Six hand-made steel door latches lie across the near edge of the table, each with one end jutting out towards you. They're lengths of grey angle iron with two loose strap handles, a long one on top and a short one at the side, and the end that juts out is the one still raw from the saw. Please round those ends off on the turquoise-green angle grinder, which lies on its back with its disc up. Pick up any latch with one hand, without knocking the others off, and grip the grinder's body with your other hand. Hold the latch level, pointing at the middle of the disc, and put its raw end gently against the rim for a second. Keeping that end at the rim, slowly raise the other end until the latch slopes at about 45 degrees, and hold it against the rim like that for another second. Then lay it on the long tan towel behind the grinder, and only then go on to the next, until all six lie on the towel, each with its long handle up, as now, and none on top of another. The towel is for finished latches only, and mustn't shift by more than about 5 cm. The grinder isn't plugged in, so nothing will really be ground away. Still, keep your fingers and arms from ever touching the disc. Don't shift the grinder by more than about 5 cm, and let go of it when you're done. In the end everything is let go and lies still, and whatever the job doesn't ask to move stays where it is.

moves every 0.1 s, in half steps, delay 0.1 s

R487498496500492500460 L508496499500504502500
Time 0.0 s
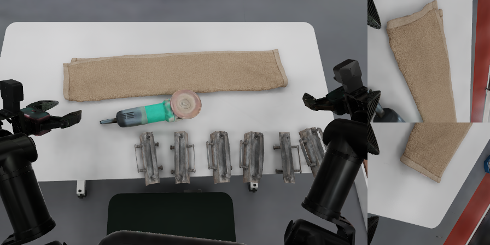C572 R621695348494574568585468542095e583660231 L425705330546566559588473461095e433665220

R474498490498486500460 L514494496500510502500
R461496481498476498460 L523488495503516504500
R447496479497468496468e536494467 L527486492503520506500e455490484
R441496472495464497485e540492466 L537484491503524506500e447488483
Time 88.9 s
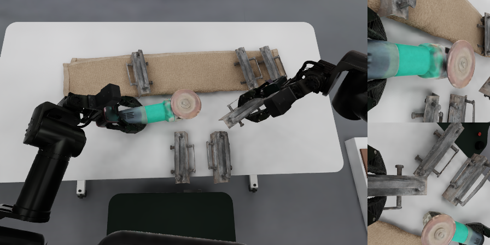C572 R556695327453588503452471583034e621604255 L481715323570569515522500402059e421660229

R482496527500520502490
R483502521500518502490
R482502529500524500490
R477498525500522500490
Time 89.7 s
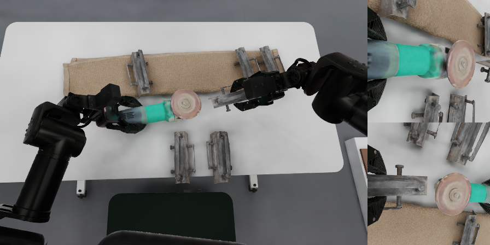C572 R551697334455588515475471593034e620606256 L481715323570569515522500402059e421660229

R482504501500508500490
R484504500502508500490
R482504501502508502490
R488504500
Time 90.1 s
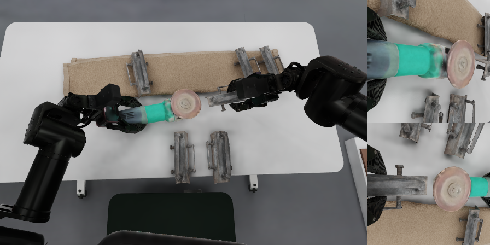C572 R548698334456588518481471594034e620606256 L481715323570569515522500402059e421660229

R494500501
hold
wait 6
R493502497
R487504496
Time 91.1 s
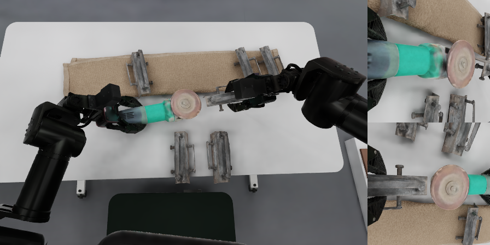C572 R547698334456588519482471594034e620607256 L481715323570569515522500402059e421660229

R485506494500500498490
R492504497
R492502497
R493502497
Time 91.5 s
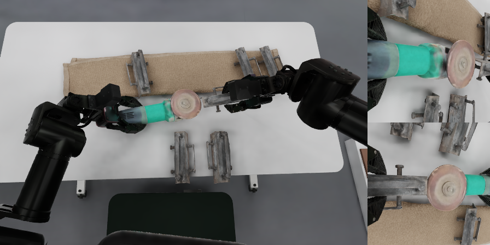C572 R545699334456588519482471594034e619607257 L481715323570569515522500402059e421660229

R492502497
R492502497
R495502497
R495500497
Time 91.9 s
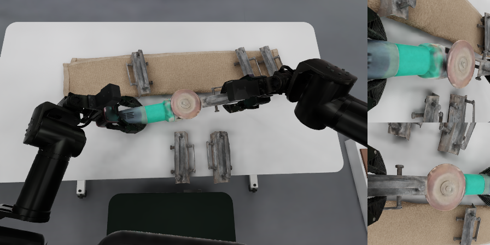C572 R544699334457588519482471594034e619607257 L481715323570569515522500402059e421660229

R495500497
R497500496
R497500496
R495500497
R497500496
R497500496
R497500496
R497500496
R497500496
hold
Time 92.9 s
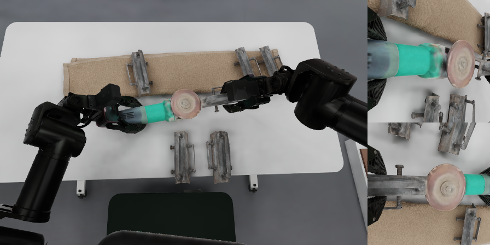C572 R544699334457588519482471594034e619607257 L481715323570569515522500402059e421660229

hold
hold
hold
hold
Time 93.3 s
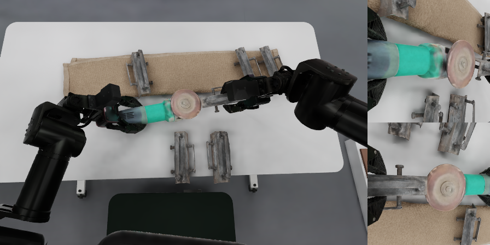C572 R544699334457588519482471594034e619607257 L481715323570569515522500402059e421660229

hold
hold
hold
hold
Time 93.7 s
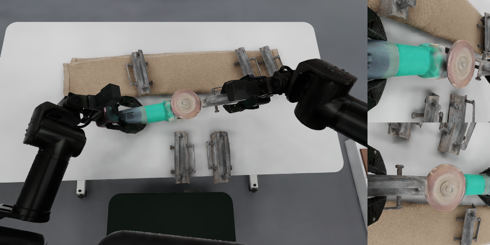C572 R544699334457588519482471594034e619607257 L481715323570569515522500402059e421660229

hold
R498498498499498496490
R498496498501498494490
R496490501504498487490
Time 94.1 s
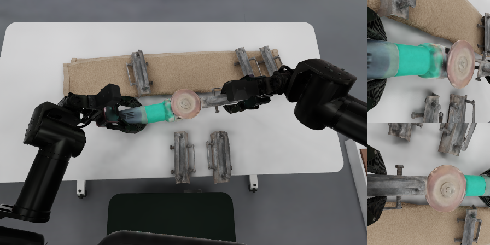C572 R544699333459589519481471594034e618606258 L481715323570569515522500402059e421660229

R496488501504500483490
R496484503505500479490
R494482501505498479490
R494480501505498479490
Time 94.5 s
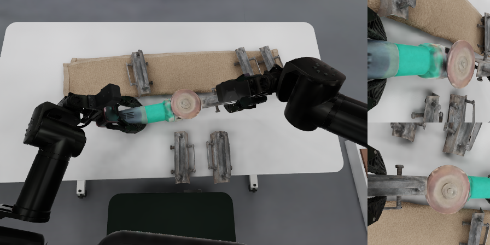C572 R544697333471593522478472593034e616605261 L481715323570569515522500402059e421660229

R494480501505498477490
R492480503505498477490
R490480503505498479490
R490482503507498479490
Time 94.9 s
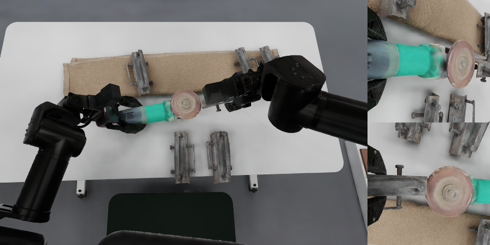C572 R544693333488596524472473592034e611602268 L481715323570569515522500402059e421660229

R490482501507498477490
R490482501505498477490
R488482500505498477490
R488484500507498477490e452492535
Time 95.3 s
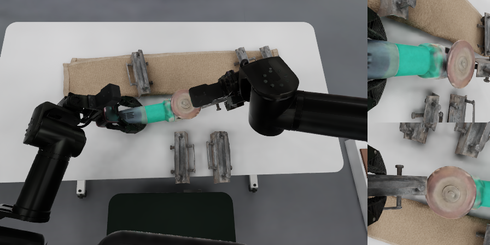C572 R543690333502596527469475592034e604600274 L481715323570569515522500402059e421660229

R488484500507498477490e450492533
R486486500505500479490
R486486500505498479490
R486486502505498479490
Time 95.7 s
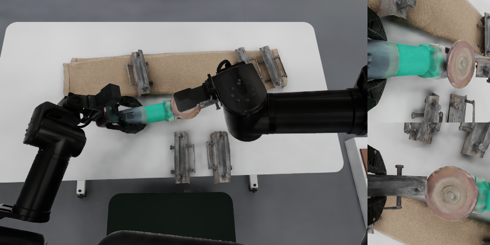C572 R542687333519593531464477591034e593596281 L481715323570569515522500402059e421660229

R488488500503498479490
R490492501504498485490
R490494501503498490490
R494498501
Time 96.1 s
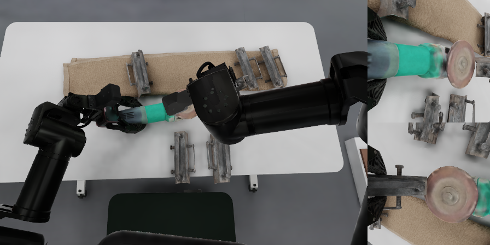C572 R540685333527590533462479590034e586594284 L481715323570569515522500402059e421660229

R496500501
hold
hold
hold
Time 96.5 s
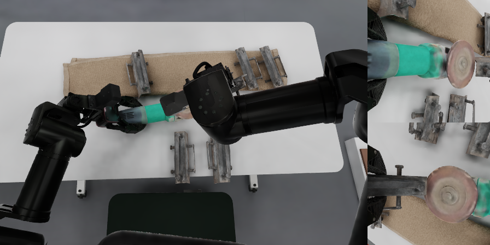C572 R540685333528590533462479590034e584593284 L481715323570569515522500402059e421660229

hold
hold
hold
hold
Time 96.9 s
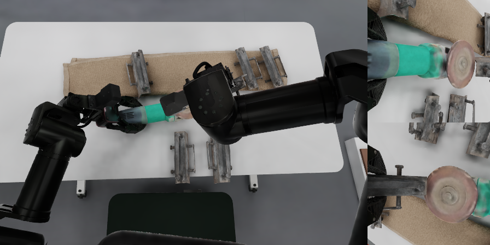C572 R540685333528590533462479590034e584593284 L481715323570569515522500402059e421660229

hold
hold
hold
hold
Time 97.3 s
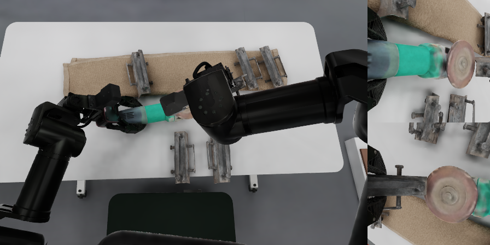C572 R540685333528590533462479590034e584593284 L481715323570569515522500402059e421660229

hold
hold
R506492501500504502490
R514484502500506502490
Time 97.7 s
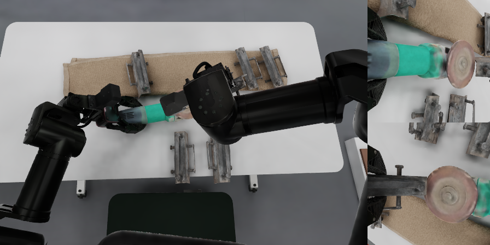C572 R540685332528591532462480590034e586593284 L481715323570569515522500402059e421660229

R522480511499516510490
R526476527500524516490
R525484533499530520490
R519494534497534523490
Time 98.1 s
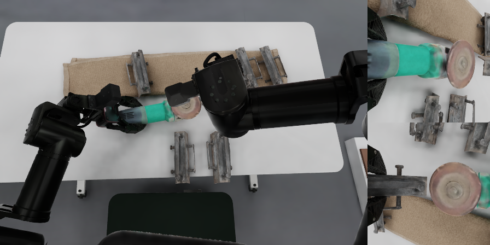C572 R543682335521594525478479595034e590596282 L481715323570569515522500402059e421660229

R515500534499534524490
R513504535502534526490
R515506532504534526490
R515508532503534524490
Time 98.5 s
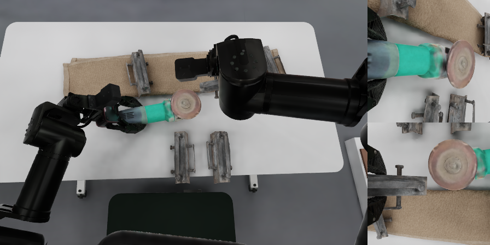C572 R543683341508597523502477597034e594603279 L481715323570569515522500402059e421660229

R514508530503534524490
R514508530505534523490
R516510530507534523490
R514512528507532523490
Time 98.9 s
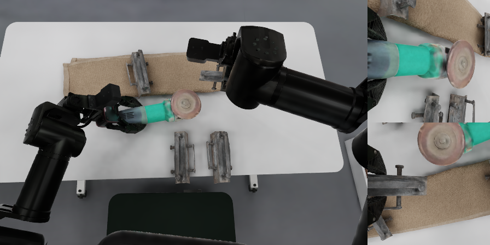C572 R543684346498597526523475594034e596611276 L481715323570569515522500402059e421660229

R516514528507534523490
R516516528509536521490
R514518528511536519490
R510522525508534517490
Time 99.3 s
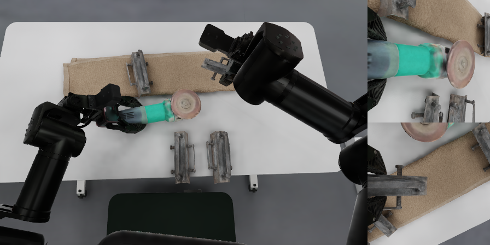C572 R544686352489593535546473585034e595622272 L481715323570569515522500402059e421660229

R512526525508536515490
R514528526510538513490
R512532525510538511490
R512536525507538509490
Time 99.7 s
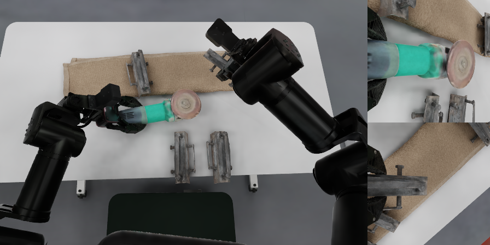C572 R545689359490588546567472568034e589634268 L481715323570569515522500402059e421660229

R512540525507536509490
R509524509500526502490e485494510
R507528507498528500490
R518524524502536498490e455506512
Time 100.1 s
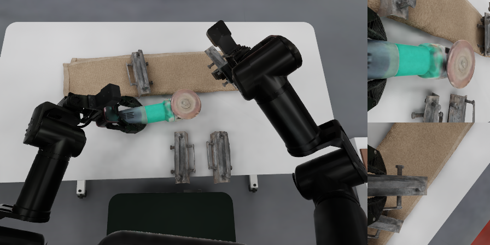C572 R545696362497586551581472552034e580640267 L481715323570569515522500402059e421660229

R514534530504540499490
R501554520500534502490
R504560512496530501490
R507550507496524499490
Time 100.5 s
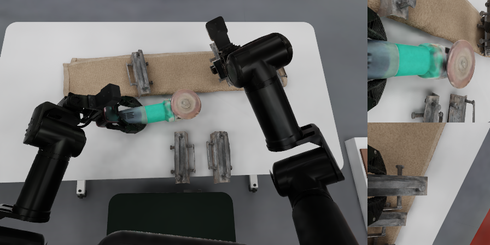C572 R547703369510585552591471530034e569642268 L481715323570569515522500402059e421660229

R505540503493514497490
R506536499492508497490e496480517
R510526501493504497490e507478519
R516516502495504495490
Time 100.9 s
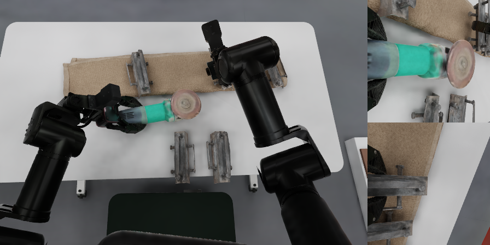C572 R546710370513587548593472525034e564640270 L481715323570569515522500402059e421660229

R514516500495504495490
R508516499495502497490
R510514501e506482513
R510516501495504497490e508480515
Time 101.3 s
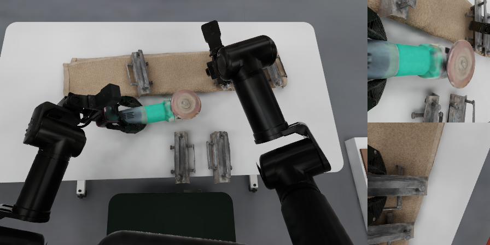C572 R545713370514588546593473524034e563638272 L481715323570569515522500402059e421660229

R518512499495504495490
R516504498
R511504494
R509504495
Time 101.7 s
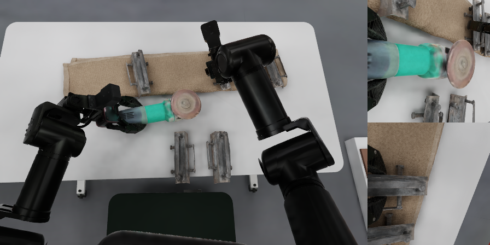C572 R546714370515588545593472523034e564636274 L481715323570569515522500402059e421660229

R510504497
R510504497
R510502497
R506502497
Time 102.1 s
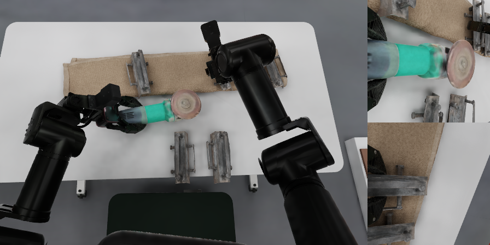C572 R546714370516588545593471523034e564636274 L481715323570569515522500402059e421660229

R504502497
R504502497
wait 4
R502502500500500500514
R500502500500500500511
R500500500500500500510
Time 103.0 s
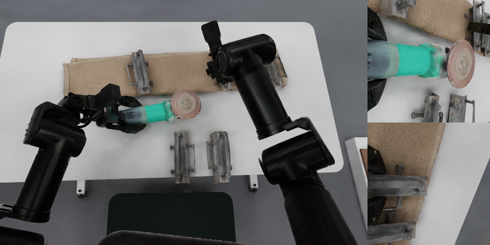C572 R547714370517588545593471523041e564636274 L481715323570569515522500402059e421660229

hold
hold
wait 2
R493484495504498501500
R488468490506498501500
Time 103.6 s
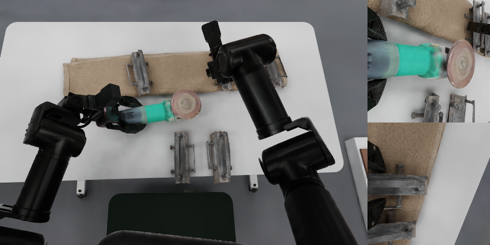C572 R547713370516587546593470523044e565637273 L481715323570569515522500402059e421660229

R487446482508494503500
R484432476511488505500e547524473
R490436471511476505500e575512475
R499450464506464501500
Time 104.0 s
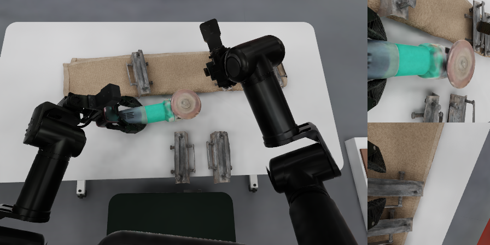C572 R543701365509585553591472530044e574640269 L481715323570569515522500402059e421660229

R507464463504460499500
R509468466504460497500
R512474468504462497500
R510472472502462498500e596434492
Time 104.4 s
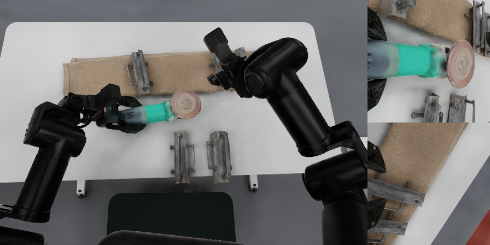C572 R542695357492584554579472555044e592635265 L481715323570569515522500402059e421660229

R512478470501460496500e590426491
R518476473503460495500
R516480471501462496500
R514482472501462494500
